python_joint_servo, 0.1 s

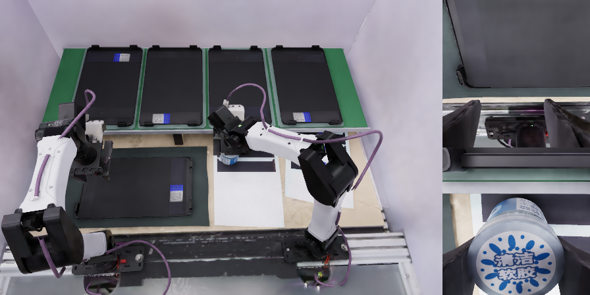R joints 41 105 72 -32 19 38, 326 -67 55, 51 1 -86, -2 -100 -2, 67. L joints 7 74 62 -67 1 9, 211 334 131, 17 0 -98, -3 -100 -1, 62. Camera -180 19 963, 49 -6 -87, -6 -100 3
right.servo_j([0.713, 1.824, 1.250, -0.560, 0.333, 0.667])
right.gripper.move(0.067)
left.servo_j([0.126, 1.295, 1.088, -1.176, 0.020, 0.153])
left.gripper.move(0.062)

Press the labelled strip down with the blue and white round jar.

right.servo_j([0.715, 1.844, 1.251, -0.560, 0.342, 0.672])
right.gripper.move(0.056)
